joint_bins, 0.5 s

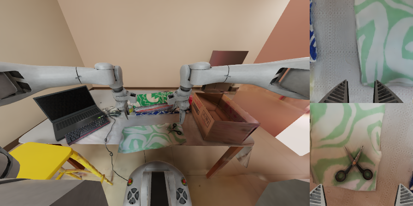R joints 25 -49 -98 -120 5 -58 75, 369 -141 160, 16 0 -99, 96 23 16, 119. L joints -24 61 97 -120 -8 60 -71, 377 230 150, 16 0 -99, -99 -2 -16, 43. Base. Camera -113 27 593, 83 0 -55, 0 -100 1

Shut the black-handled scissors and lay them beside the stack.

122 143 106 163 151 153 108 253 128 128 128 128 128 128 128 90 128 128 128
